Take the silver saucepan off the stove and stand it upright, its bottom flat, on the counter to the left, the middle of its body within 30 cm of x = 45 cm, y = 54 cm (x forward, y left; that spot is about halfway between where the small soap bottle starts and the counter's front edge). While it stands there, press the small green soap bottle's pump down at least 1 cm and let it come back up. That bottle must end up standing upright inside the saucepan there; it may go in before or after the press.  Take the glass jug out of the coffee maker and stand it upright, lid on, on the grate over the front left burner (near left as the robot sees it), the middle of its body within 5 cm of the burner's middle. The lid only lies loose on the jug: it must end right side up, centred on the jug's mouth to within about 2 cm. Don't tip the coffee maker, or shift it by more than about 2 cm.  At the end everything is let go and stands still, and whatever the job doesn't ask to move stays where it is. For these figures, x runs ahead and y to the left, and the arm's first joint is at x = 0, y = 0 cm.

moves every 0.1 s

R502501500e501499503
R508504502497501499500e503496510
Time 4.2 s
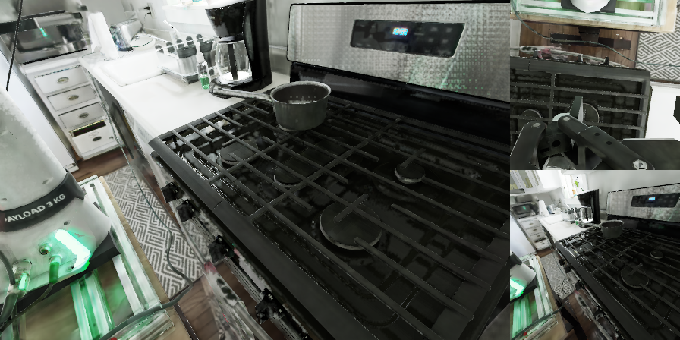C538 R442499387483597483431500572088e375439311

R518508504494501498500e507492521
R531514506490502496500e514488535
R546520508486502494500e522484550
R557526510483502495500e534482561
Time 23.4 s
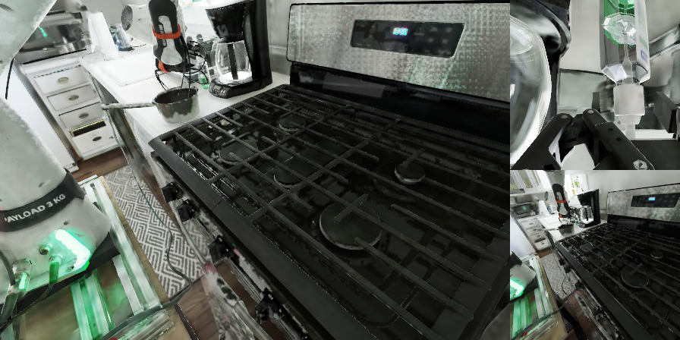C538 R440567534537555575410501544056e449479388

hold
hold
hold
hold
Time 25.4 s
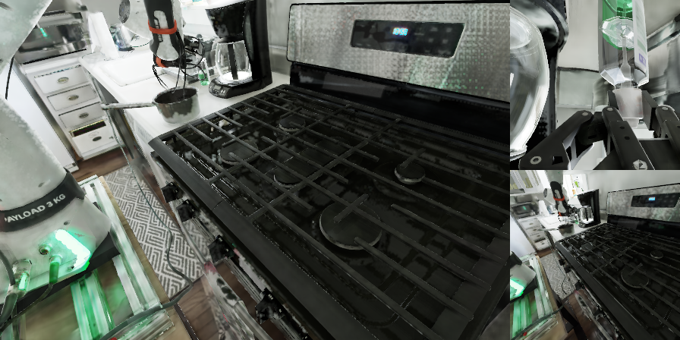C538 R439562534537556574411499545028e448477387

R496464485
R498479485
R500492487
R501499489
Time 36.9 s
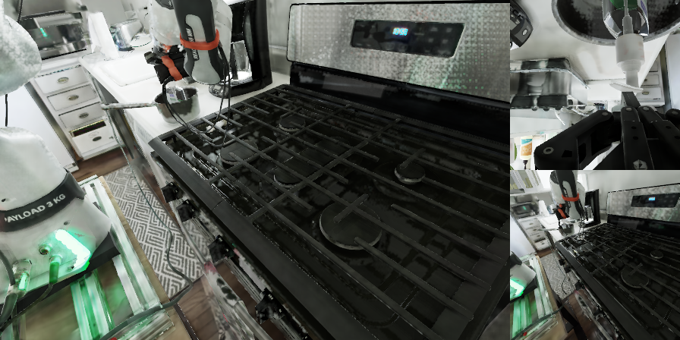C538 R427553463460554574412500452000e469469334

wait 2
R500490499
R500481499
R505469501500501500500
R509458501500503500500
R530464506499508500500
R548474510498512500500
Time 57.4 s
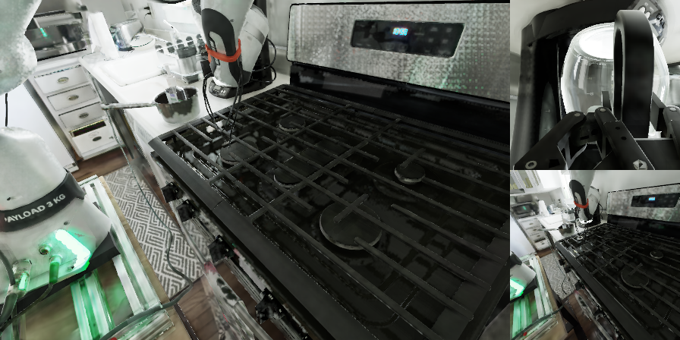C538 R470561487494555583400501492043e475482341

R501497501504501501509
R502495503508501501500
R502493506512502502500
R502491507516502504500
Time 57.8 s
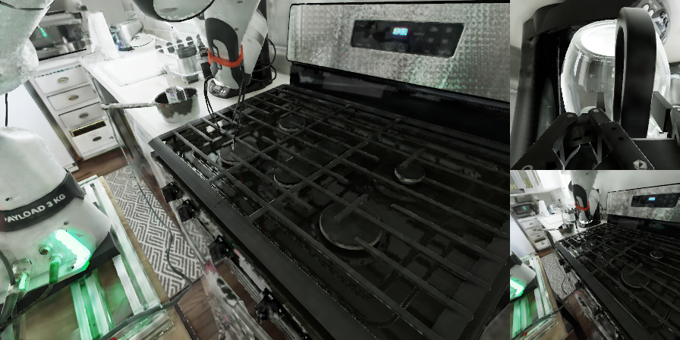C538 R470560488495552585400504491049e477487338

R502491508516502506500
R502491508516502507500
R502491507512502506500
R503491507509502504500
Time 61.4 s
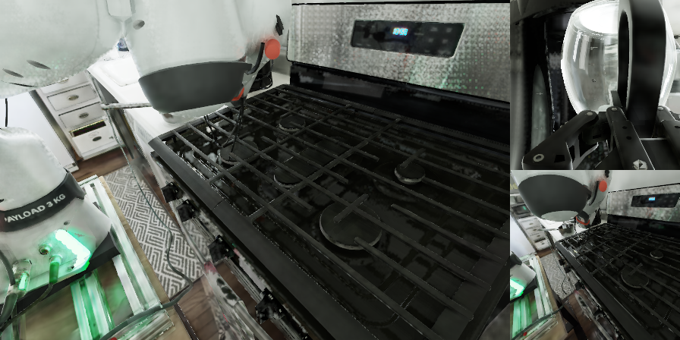C538 R467557485492539592400500491022e482506326

R480482466500495500490
R482478470501495500490
R486479478501496500490
R489481485501497501490
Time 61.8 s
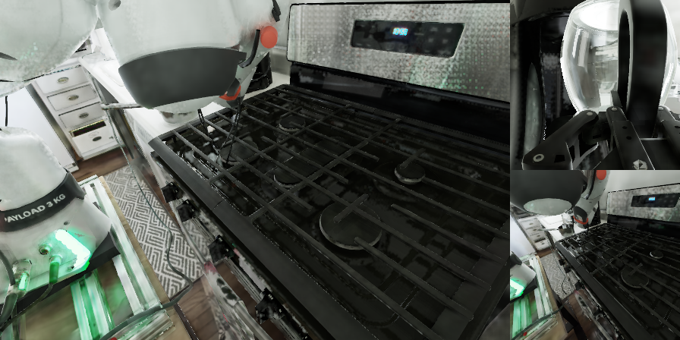C538 R464556479490540591401501489022e481503321

R491484490501498501490
R491485493502498502490
R492486493502498503490
R493486493502498503490
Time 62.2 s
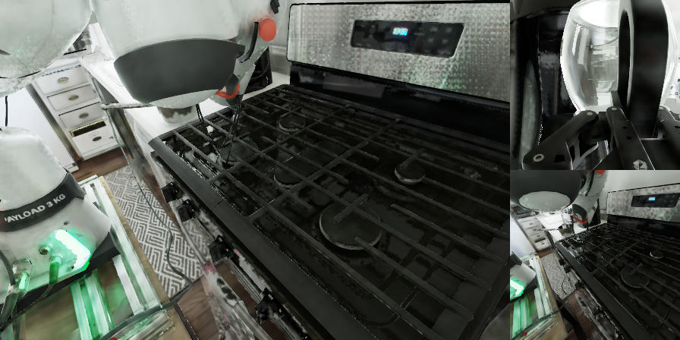C538 R463555477489540591401502487022e480501320

R495487494502499503490
R497490495
R499494497
R499498499
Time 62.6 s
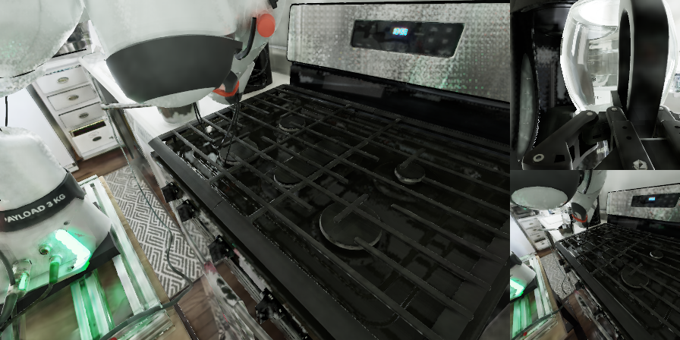C538 R462552476488538592401500487022e480500318

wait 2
R501500502
R501500502
R501500502
R501500502
R501500502
R501500502
R501500502
R504500493500501500490
R507499483
R512498466500504500490
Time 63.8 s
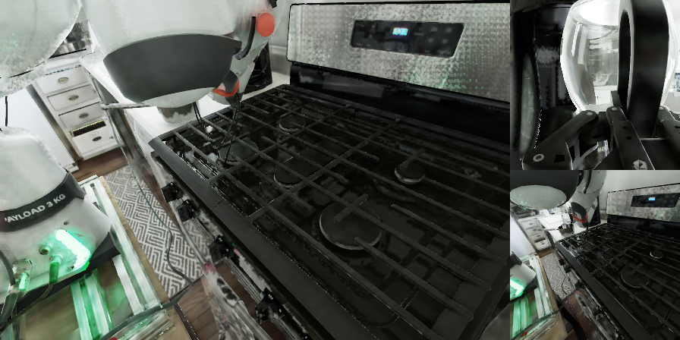C538 R463551475488538592401499487022e479500316

R516497451500505499490
R517497437499507499490
R516497430499507498490
R514497428499507497490
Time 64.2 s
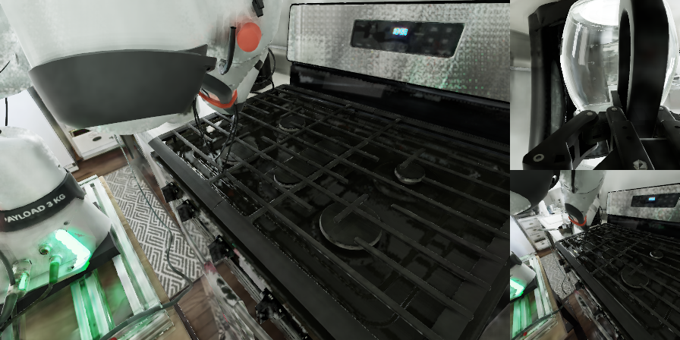C538 R469551462493538592400498494022e476499304

R511496429499506497490
R509496431499506497490
R508496433499506497490e456487442
R507497433499506497490e453486445
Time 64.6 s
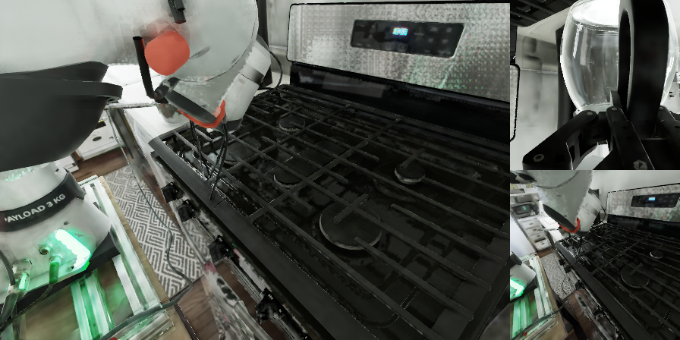C538 R475550440501538592400498502022e464494285

R506497433500506497490
R504499433500505498490
R503501433500505498490
R502502433499505498490
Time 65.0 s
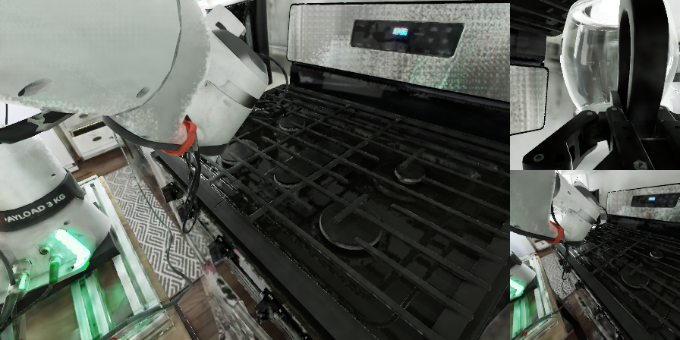C538 R479549421508538592401498510022e450490272

R501503434499505498490
R499504436499505497490
R497506439499504497490
R494509446499502497490
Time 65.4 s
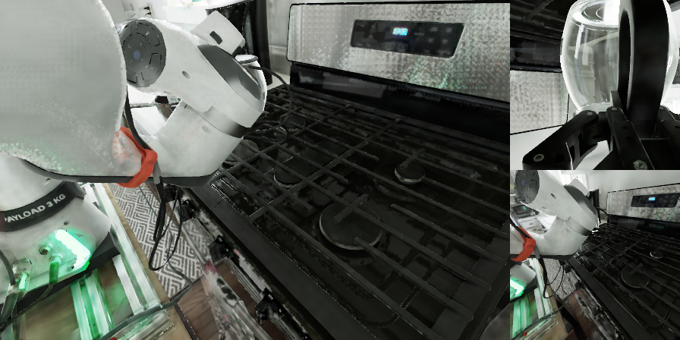C538 R482550402515538591401497517022e436484265

R492511453499501497490
R490514464500499497490
R488515471500498497490
R488515477501498497490
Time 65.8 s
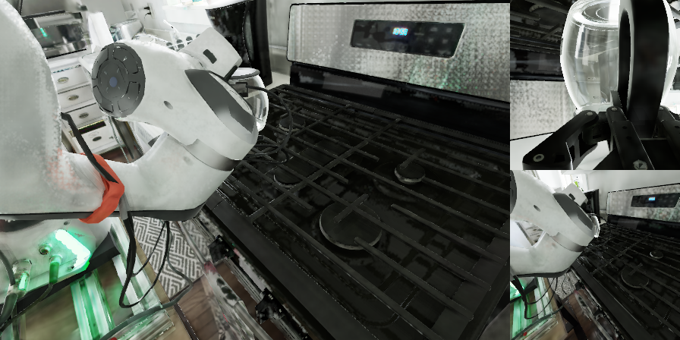C538 R481555391516540590402497519022e429482262

R489515480501498497490
R491513482502498496490e493505495
R493512484502498496490e495505496
R494512487501498496490
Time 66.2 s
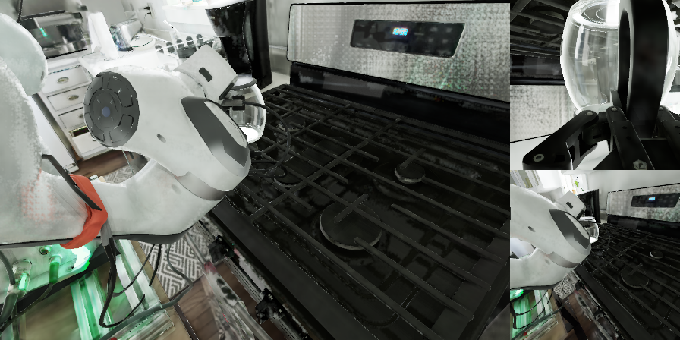C538 R479558386516539591402498518022e427483261

R495513488500499497490
R497510492
R498508494
R498507496
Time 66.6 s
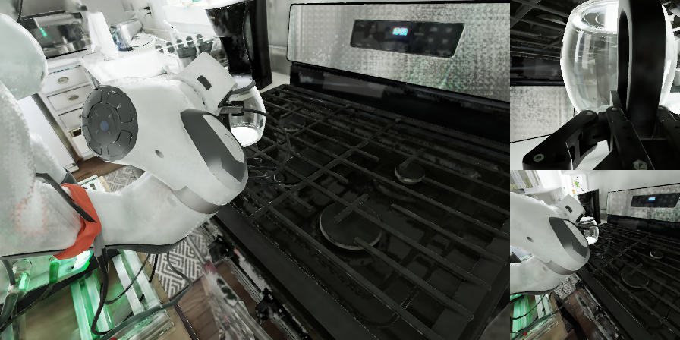C538 R479560384516538591402498518022e427483261

R498507496
R498506497
R498506497
R498506497
R499505498
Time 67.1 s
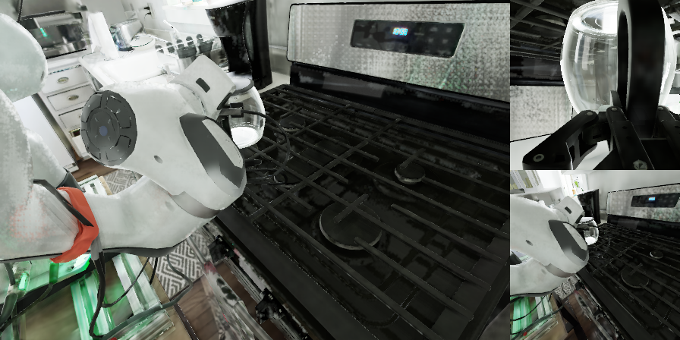C538 R478561383515538591401500517022e427484261

R500503499
R500503500
R500503500
R500503500
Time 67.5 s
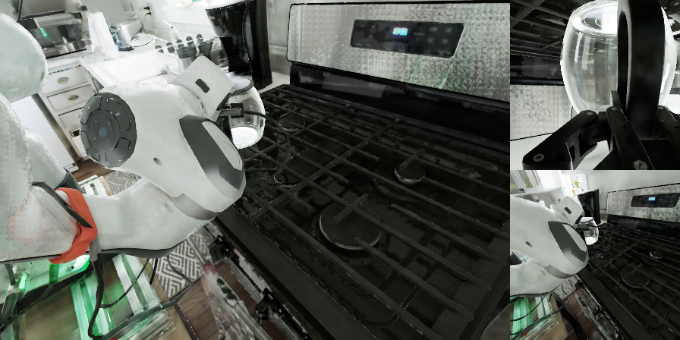C538 R478561383516538591401500517022e427484261

R500503500
R500503500
R500503500
R500503500
R500503500
R500503500
R500502500499501500540
R500501500499501500540
R500500500499500500540
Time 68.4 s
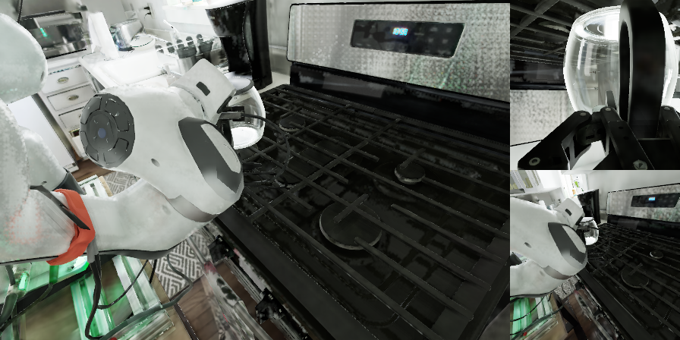C538 R479562383517539590402500518031e427484260

R498493502501499500539
R497481500499500500530
R496473497496502501520
R495458492489506502511
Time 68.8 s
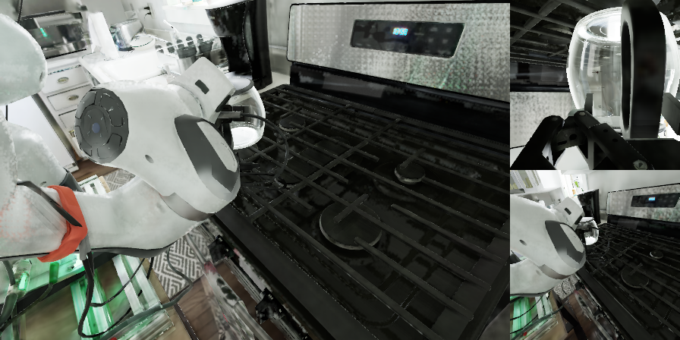C538 R480561382520541589402500522069e423480262

R493448487484509504500
R489450485480510506500
R483461485478509508500
R480481490483504509500
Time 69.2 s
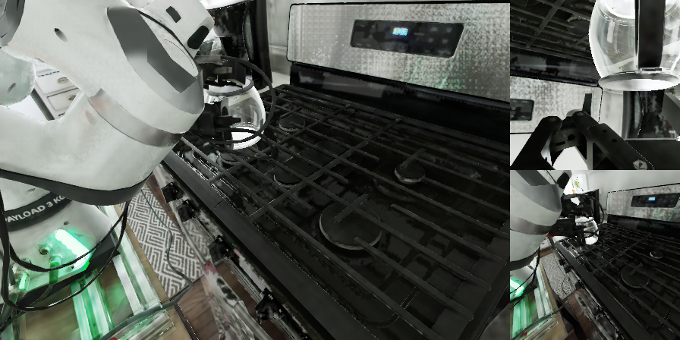C538 R483545379530550581406504533070e409459271

R480495495489500508500e484450555
R485500500495498507500e498476531
R491492505500497504500
R493485507503496502500
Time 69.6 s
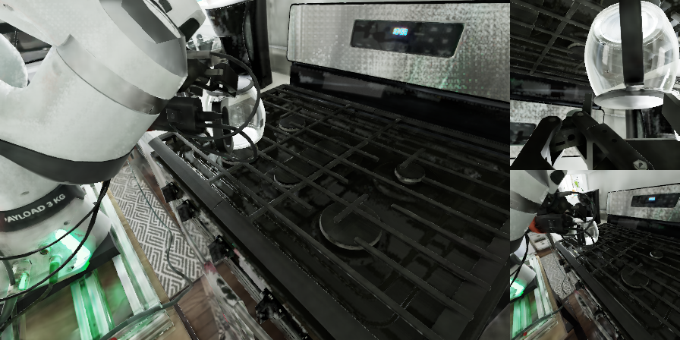C538 R479548375529562573407502536070e405447285

R494483507504496500500
R496485505503496500500
R499489502502497499500
R501493500
